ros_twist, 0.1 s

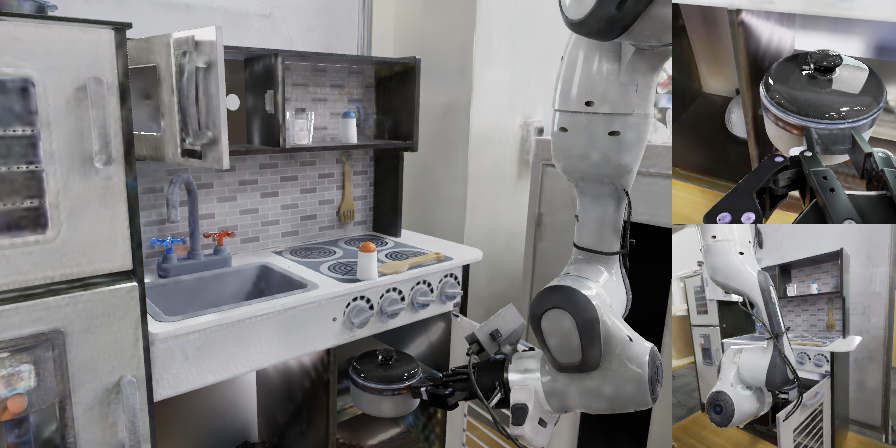R 584 -94 -170, 89 27 -38, 29 -96 0, 33. Camera -2 473 273, 81 -55 -21, -56 -83 0

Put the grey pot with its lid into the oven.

twist: {linear: {x: 0.142, y: 0.004, z: -0.028}, angular: {x: -0.02, y: 0.00, z: -0.08}}
gripper: {position: 0.000}
